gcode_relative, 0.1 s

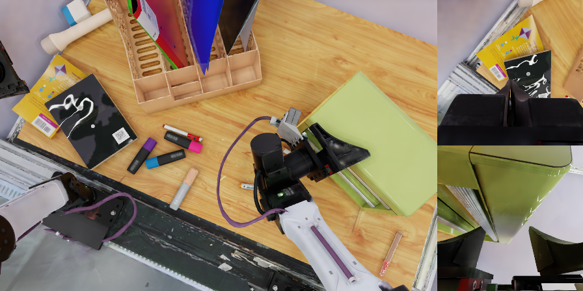R 333 -225 163, 76 -64 -9, 14 3 99, 87. L 192 492 153, 31 30 -90, 70 -71 0, 0. Camera 155 1 749, 15 6 -99, 40 -92 0

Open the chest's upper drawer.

T1 G91 G1 X-0.2 Y-0.5 Z1.4 A-0.6 B0.0 C0.1 S88.6
